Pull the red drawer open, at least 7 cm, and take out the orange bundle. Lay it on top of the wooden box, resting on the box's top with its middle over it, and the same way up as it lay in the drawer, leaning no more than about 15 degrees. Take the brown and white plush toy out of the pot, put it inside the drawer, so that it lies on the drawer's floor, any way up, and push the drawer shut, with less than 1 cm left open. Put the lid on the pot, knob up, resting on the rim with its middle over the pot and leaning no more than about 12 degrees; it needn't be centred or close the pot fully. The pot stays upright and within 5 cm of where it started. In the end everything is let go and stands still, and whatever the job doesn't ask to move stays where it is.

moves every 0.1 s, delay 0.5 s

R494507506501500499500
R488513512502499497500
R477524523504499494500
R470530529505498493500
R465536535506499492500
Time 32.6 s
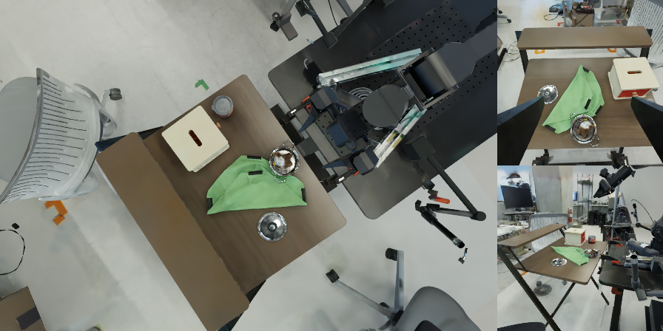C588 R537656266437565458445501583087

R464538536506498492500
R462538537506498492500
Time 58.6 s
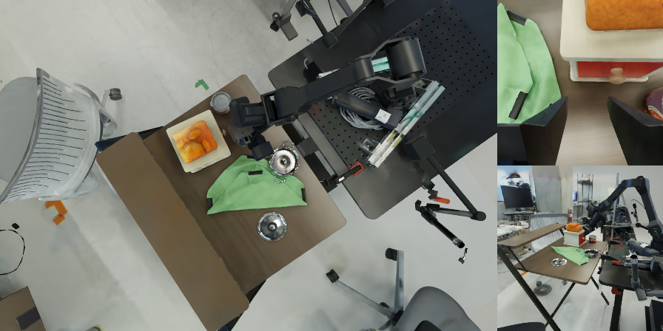C588 R496724278454585475454501589037

R524502436505493493500
R525507437505493492500
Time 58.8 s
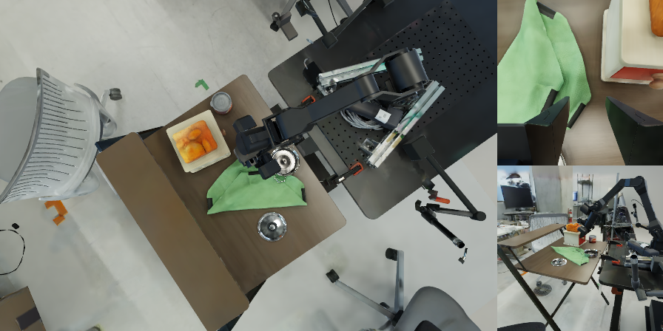C588 R501724264460589476449501586036

R525511438505493491500
R521525447504495493500
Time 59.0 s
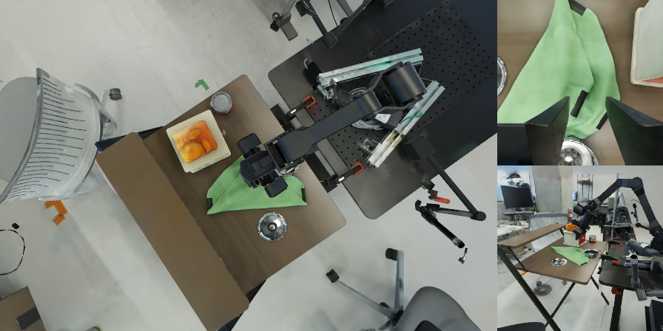C588 R506724251466591478445500584036

R518536454503496496500
R511534470502498498500
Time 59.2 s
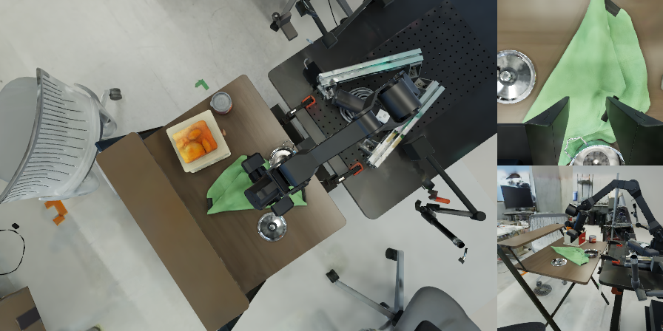C588 R511725238471594480442500581036

R507525481
R502512493
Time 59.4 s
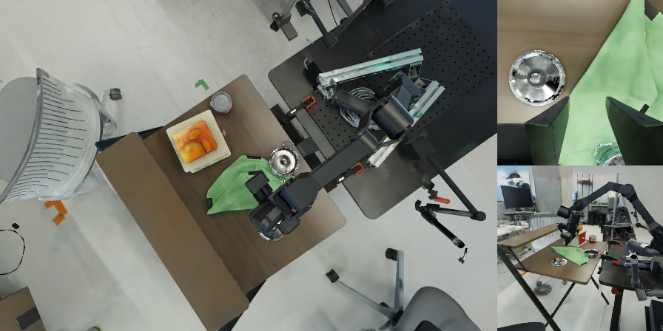C588 R516727226477596482438500578036

R500505498
hold
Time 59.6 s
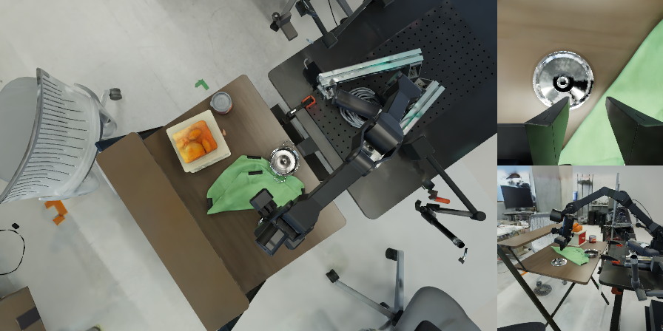C588 R520732216482597484435501576036

hold
hold
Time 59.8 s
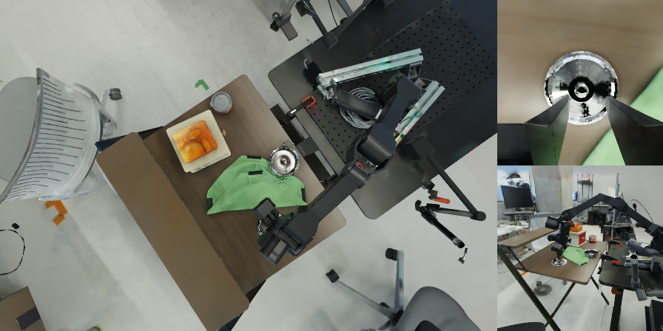C588 R523739210484598485434501575036

R499505498
R498510496
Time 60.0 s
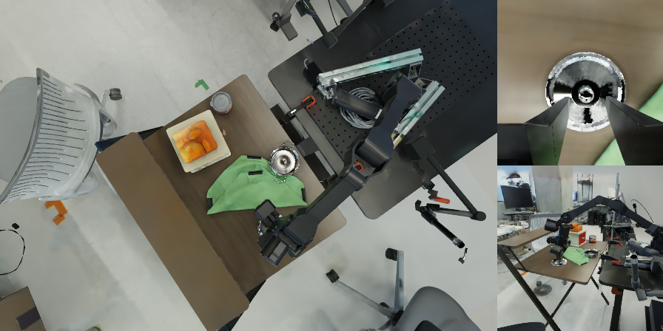C588 R523741209484598485434501575036

R498512497
R499511499
R500506500500499500473
R500503500500499500473
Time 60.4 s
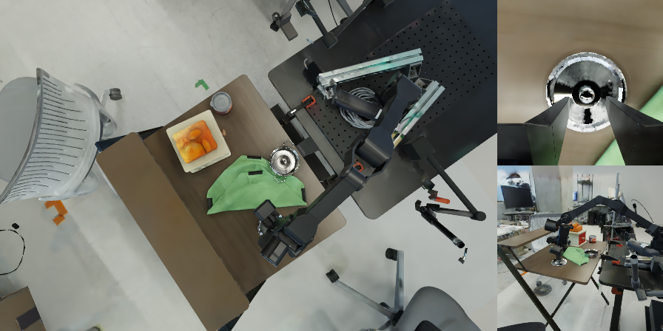C588 R523742209484598485434501575036

R499500500500500500486
R501500500500500500495
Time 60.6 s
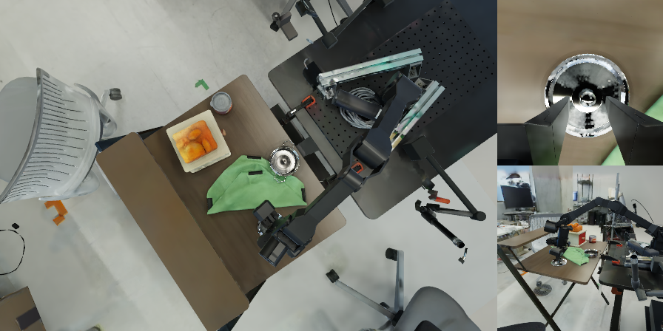C588 R522744209484598485434501575036

R500500499499500500495
R501500500500500500495
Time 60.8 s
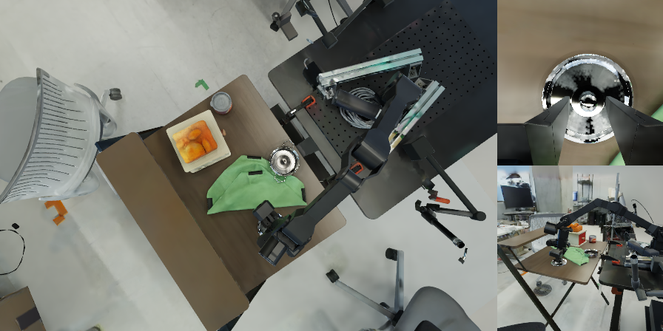C588 R522746208484598485434501575023

R500500500500500500504
hold
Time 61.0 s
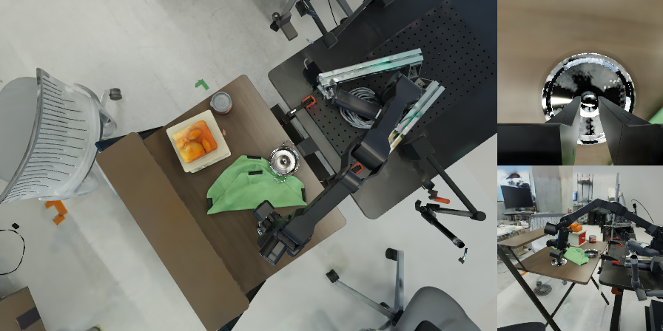C588 R522746208484598485434501575014

hold
hold
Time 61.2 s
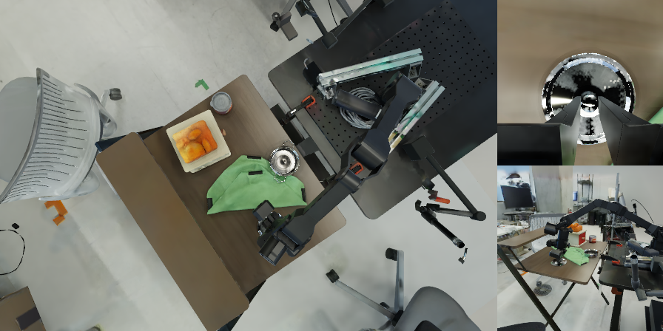C588 R522746208484597485434501575014

hold
hold
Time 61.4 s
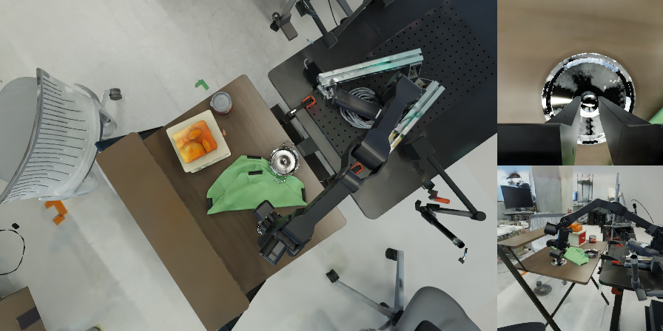C588 R522746208484597485434501575014

R501491501
R501481503
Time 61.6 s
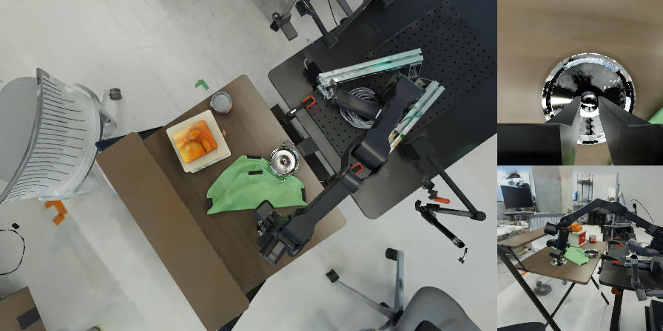C588 R522746208484597485434501575014

R501468509
R502459514
R506470532
R509484546
R511496557
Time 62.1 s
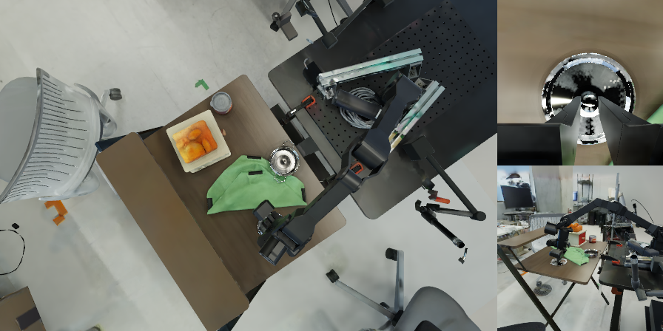C588 R522744209484598485434501575014

R511500560
R511501560
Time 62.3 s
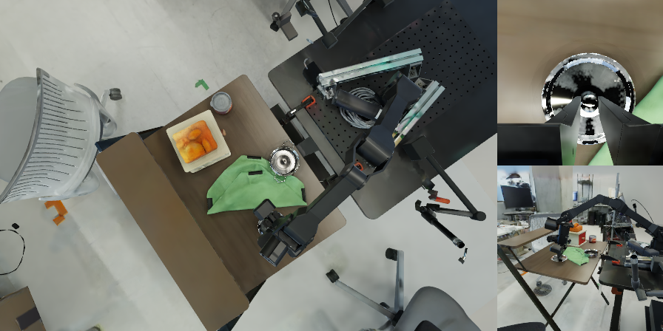C588 R522737211484598485434500575014

R511502560
R511501558
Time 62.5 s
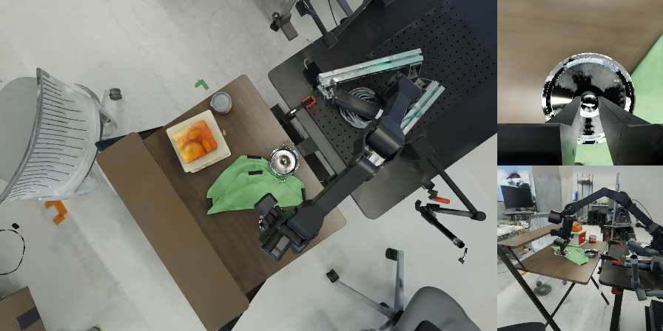C588 R524731217484597485434501575014

R510501555
R508506541
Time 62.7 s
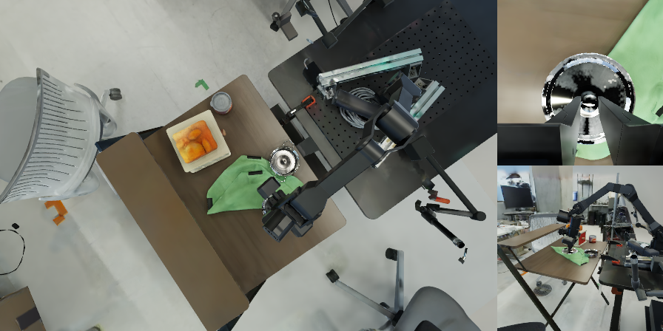C588 R526731229484598485434501575014

R505509529
R503513513
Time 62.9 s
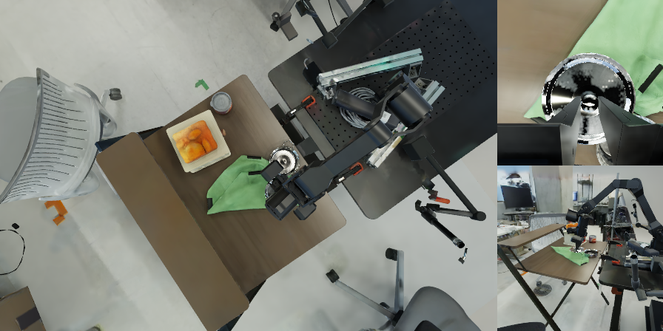C588 R528731242484597485434501575014

R501516504
R499514499
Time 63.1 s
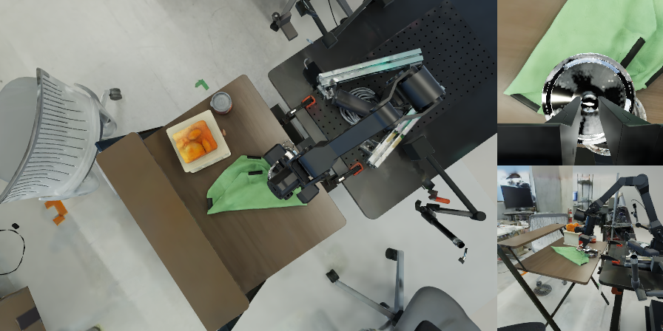C588 R531731253484597484434501575014

R499512500
R500506500
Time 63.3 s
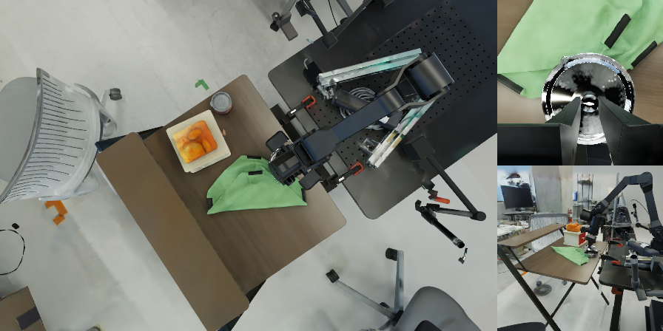C588 R532732261484597484434501575014

hold
hold
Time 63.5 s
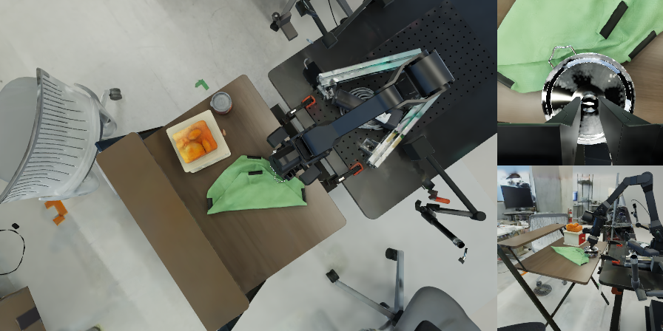C588 R533735263484597484434502575014

hold
hold
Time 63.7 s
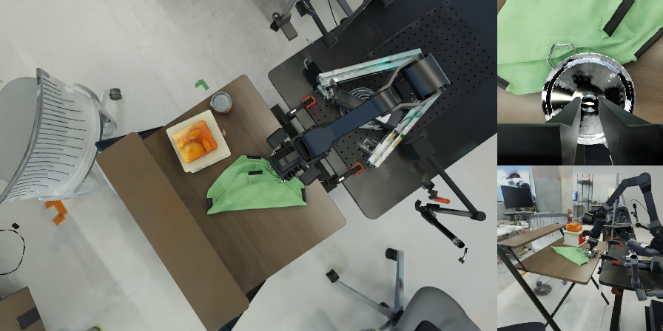C588 R533737263484597484434502575014

R500500500500500500521
R500499500500500500521
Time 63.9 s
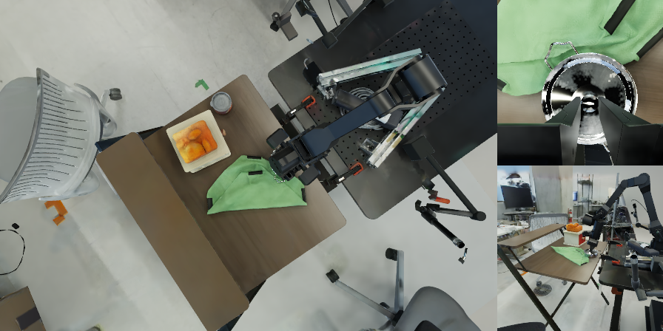C588 R533739263484597484434502575014

R500486500500500500513
R500473500
R503459502497500503528
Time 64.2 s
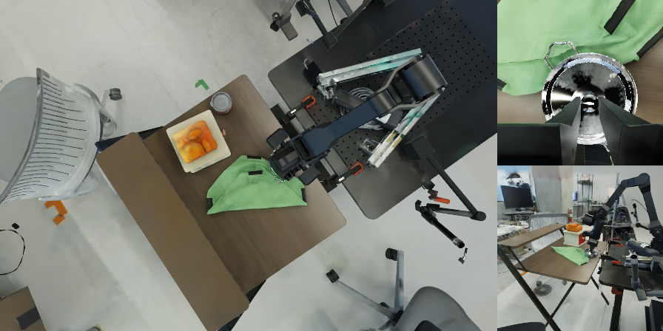C588 R533739263484597484434502575014

R507454504495500506528
R514452508491500511514
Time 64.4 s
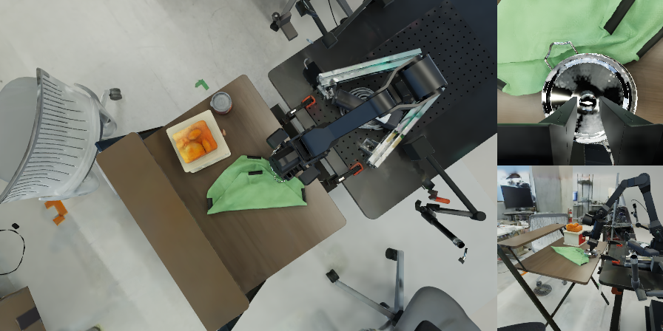C588 R533738263484597484434502575030

R519453512488500514500
R517465510489500512500
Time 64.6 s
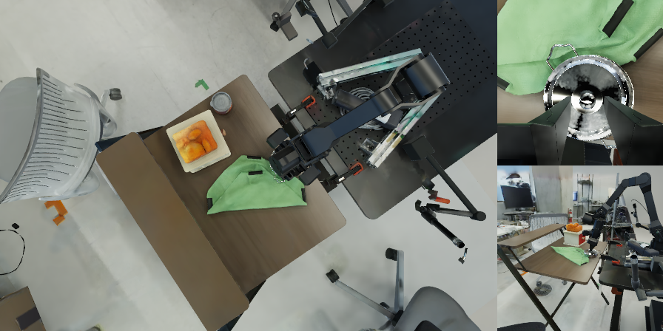C588 R533735263484597484434502575033

R511475507492500509500
R505488503496500504500
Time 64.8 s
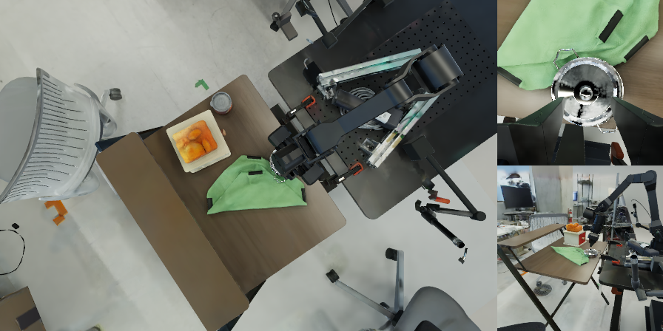C588 R533724264480596480434502575064

R502496501
hold
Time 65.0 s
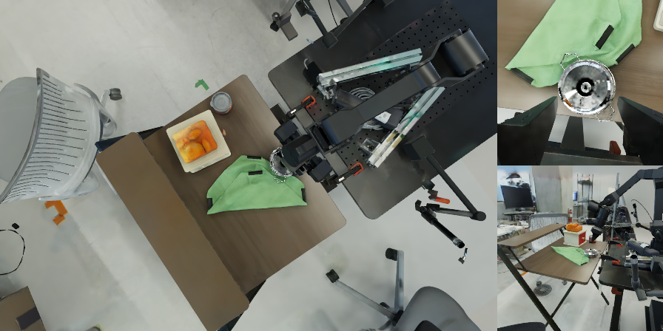C588 R536717265473593475434501575059

hold
hold
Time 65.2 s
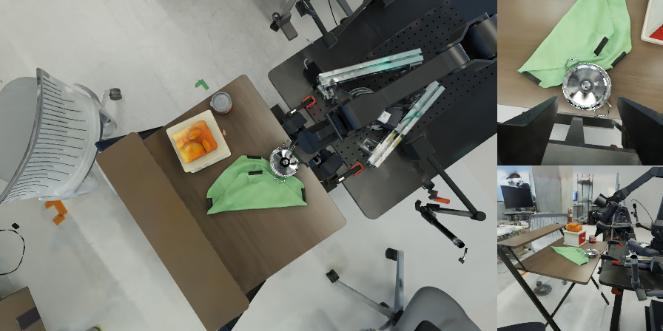C588 R540709267465588467434501575059

hold
hold
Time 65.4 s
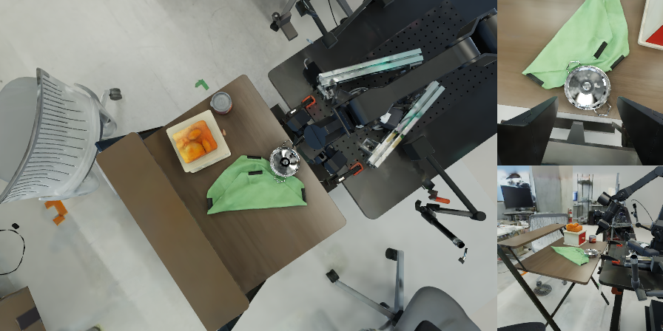C588 R540708268464587466434502575059

hold
hold
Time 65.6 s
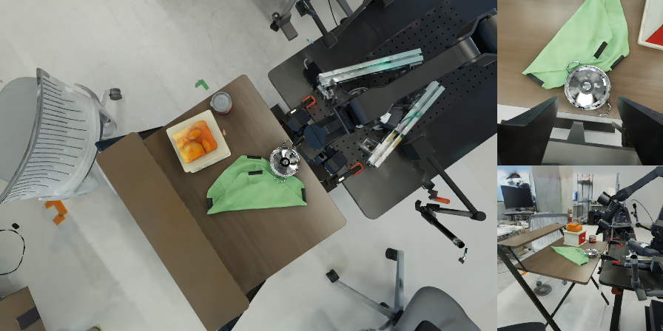C588 R540708268464587466434502575059

hold
hold
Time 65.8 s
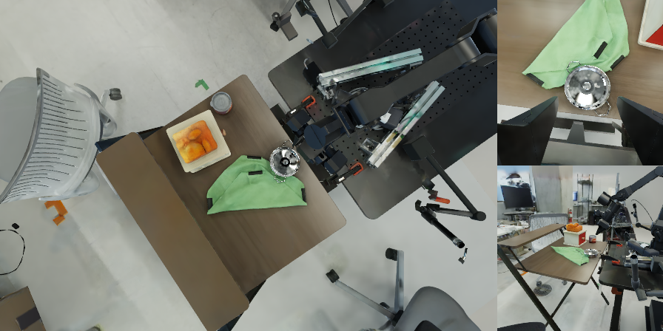C588 R540708268464587466434502575059

hold
hold
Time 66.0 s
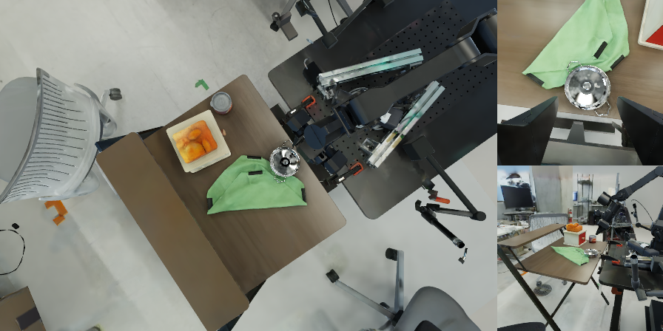C588 R540708268464587466434502575059

hold
hold
